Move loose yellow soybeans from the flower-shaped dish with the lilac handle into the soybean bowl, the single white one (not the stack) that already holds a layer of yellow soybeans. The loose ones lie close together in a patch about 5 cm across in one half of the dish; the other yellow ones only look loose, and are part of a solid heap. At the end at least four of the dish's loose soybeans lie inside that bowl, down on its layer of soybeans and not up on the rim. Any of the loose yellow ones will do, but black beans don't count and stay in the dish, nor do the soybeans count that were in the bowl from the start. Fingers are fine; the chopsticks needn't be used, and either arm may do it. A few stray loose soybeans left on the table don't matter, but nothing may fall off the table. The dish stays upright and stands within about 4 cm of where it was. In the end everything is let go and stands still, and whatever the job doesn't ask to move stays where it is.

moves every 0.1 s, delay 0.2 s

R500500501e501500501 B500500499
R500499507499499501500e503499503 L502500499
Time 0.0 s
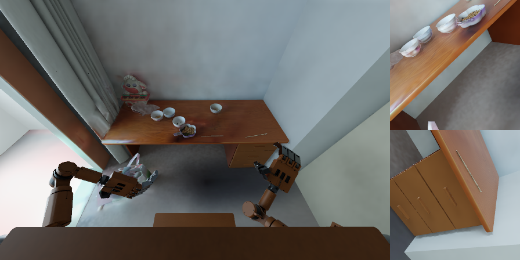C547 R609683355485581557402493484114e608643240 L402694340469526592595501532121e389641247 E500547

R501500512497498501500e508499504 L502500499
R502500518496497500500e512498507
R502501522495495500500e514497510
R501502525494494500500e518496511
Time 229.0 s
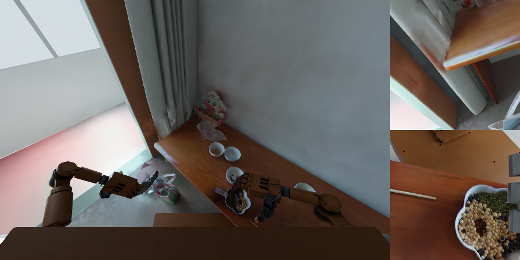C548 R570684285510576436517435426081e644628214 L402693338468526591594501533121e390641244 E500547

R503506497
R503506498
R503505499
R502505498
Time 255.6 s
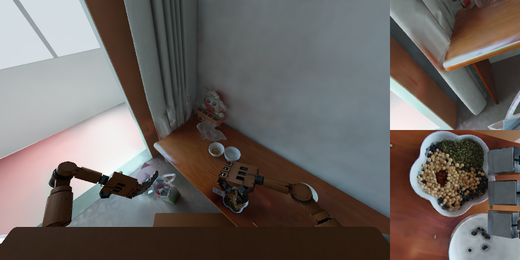C548 R555690308532586460503457410052e632636226 L402693338468526591594501533121e390641244 E500547

R495497513499502501500
R495497513499503502500
R495497513
R495497513499502501500
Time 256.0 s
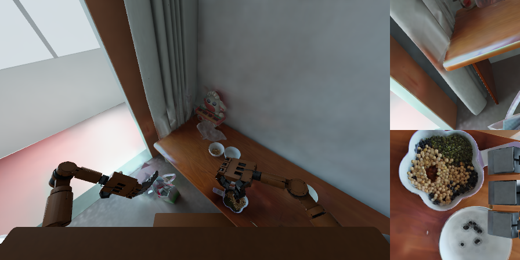C548 R553689312529586459501456410052e630637229 L402693337468526591594501533121e390641244 E500547

R495498513499502501500
R495497513500502501500
R495497512500502501500
R495498513500503501500
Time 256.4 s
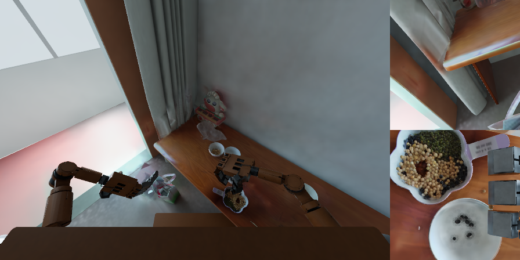C548 R551688318527586457499455410052e628638233 L402693338468526591594501533121e390641244 E500547

R496498513499503501500
R495498514
R495498514500502501500
R495497514499503502500
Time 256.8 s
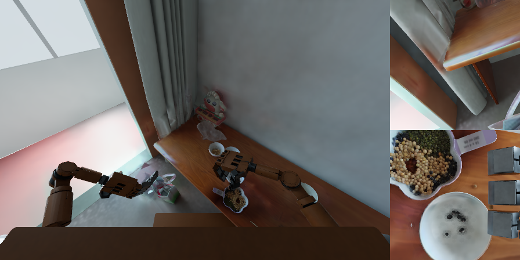C548 R549687324524586455496455411052e625639238 L402693338468526591594501533121e390641244 E500547

R496498513499502501500
R496498512500502501500
R496498512
R495499513499502501500
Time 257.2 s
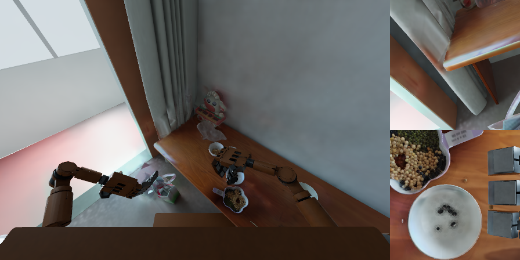C548 R547686329521586454495454412052e622639242 L402693337468526591594501533121e390641244 E500547

R495498515499503501500
R496499514499503501500
R496499514
R496499513500502501500
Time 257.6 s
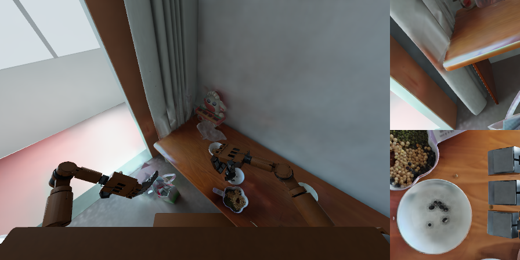C548 R545686334518586452492452413052e620639246 L402693338468526591594501533121e390641244 E500547

R496498512500502502500
R497499511499502501500
R497500513499502501500
R496499515500503501500
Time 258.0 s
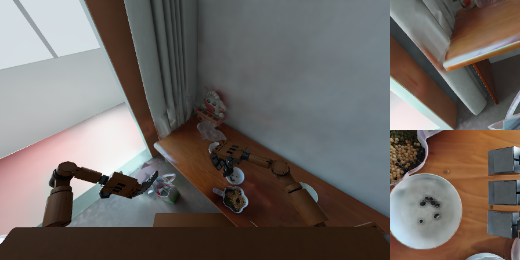C548 R543686339515585450490451413052e617639249 L402693338468526591594501533121e390641244 E500547

R496499514499503501500
R496499514499502501500
R496500514500502502500
R497500512
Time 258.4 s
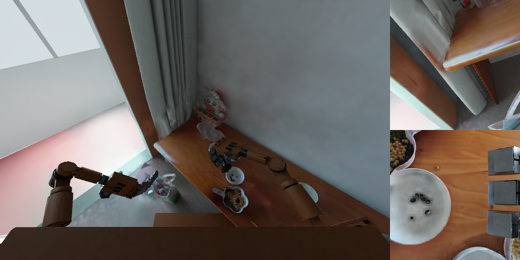C548 R542686344512585449488450414052e615639253 L402693337468526591594501533121e390641244 E500547

R497500512499502501500
R496500513499503501500
R496500514499503501500
R497500514499502501500
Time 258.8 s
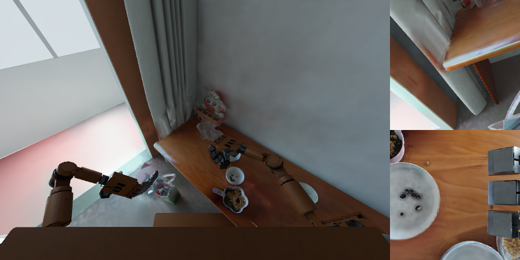C548 R540686351509585448486449415052e612638257 L402693337468526591594501533121e390641244 E500547

R497500515500502501500
R497500515500503502500
R497500512
R497500512499502501500
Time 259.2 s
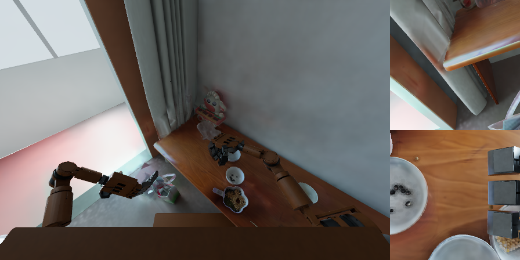C548 R539687356506585447484448416052e610637261 L402693337468526591594501533121e390641244 E500547

R497500513
R498501514499502501500
R497500514499503502500
R497500514499503501500
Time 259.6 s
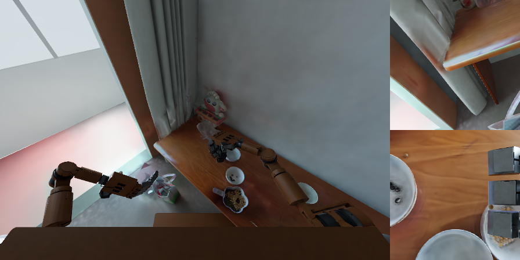C548 R538687362503584446482447417052e607636265 L402693337468526591594501533121e390641244 E500547

R497501514499502501500
R497500513500502501500
R497501512500502502500
R497502514499503502500
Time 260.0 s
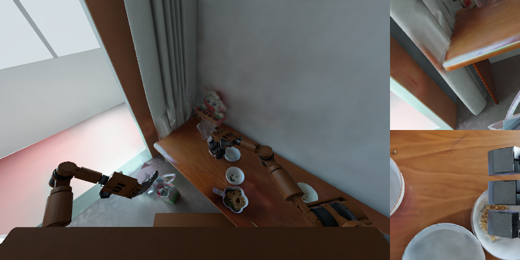C548 R538688367500583445480446419052e604634270 L402693337468526591594501533121e390641244 E500547

R497501513499503501500
R498500512500502501500
R498501511499502501500
R497501510
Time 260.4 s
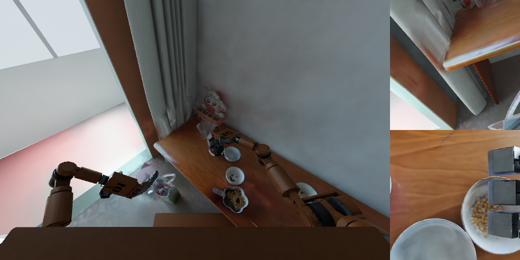C548 R537688373497583444478445419052e601632273 L402693337468526591594501533121e390641244 E500547

R498501510500502501500
R498500508
R499502504
R499505503500500501500
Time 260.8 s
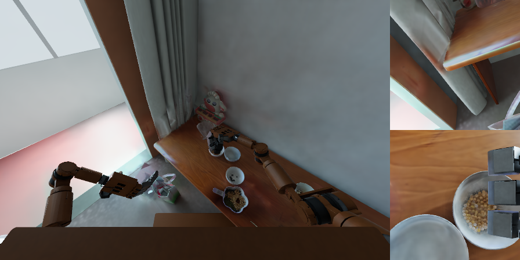C548 R536689377494582444476444421052e599630276 L402693338468526591594501533121e390641244 E500547

R499506502
R499504502500501502500
R499504502
R499503502
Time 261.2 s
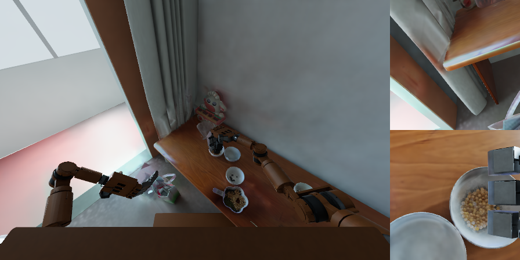C548 R536691378493583444477444420052e598630277 L402693338468526591594501533121e390641244 E500547

R499503502
R499502501
R500502500
R500503500
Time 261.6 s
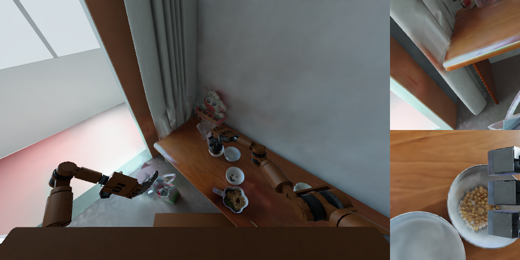C548 R536693378492582444477444421052e596629278 L402693338468526591594501533121e390641244 E500547

R500503500
R499502500
R500503500
R500503500
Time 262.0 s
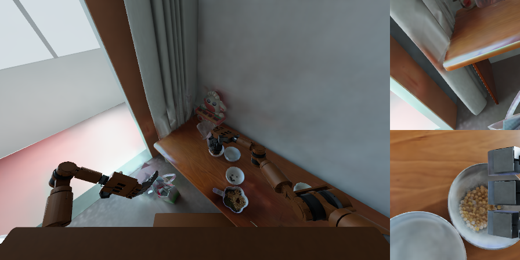C548 R536694378492582444477444421052e596629278 L402693338468526591594501533121e390641244 E500547

R500503500
R499502500
R499502500
R500502501
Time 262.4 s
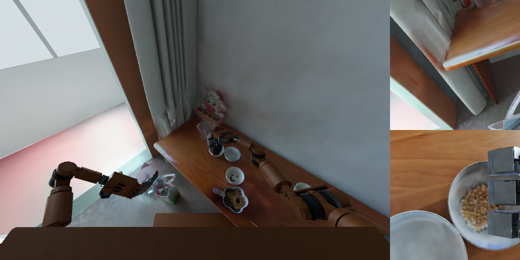C548 R536695378492582444477444421052e595629278 L402693338468526591594501533121e390641244 E500547

R500503500
hold
hold
hold
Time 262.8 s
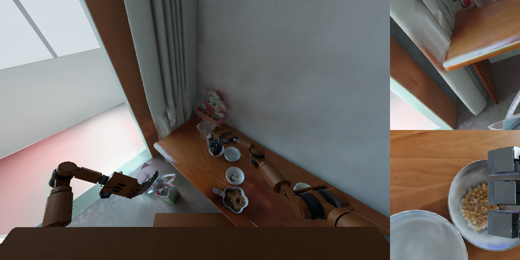C548 R536696378492582444477444421052e595629279 L402693338468526591594501533121e390641244 E500547

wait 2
R502498498
R505496495
R504496495
R506498495500500500505
R505498495500500501505
